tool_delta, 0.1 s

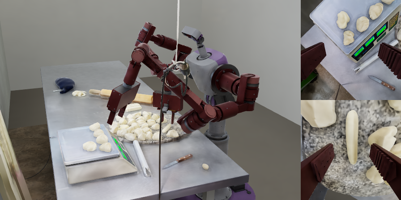R 95 752 1728, 0 100 -1, -90 0 43, 53. L -146 560 1317, -34 93 16, 42 0 91, 80. Camera 827, 0 34 94, 100 0 0

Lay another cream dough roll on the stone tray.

R501500494501500500527 L502499500500500499501
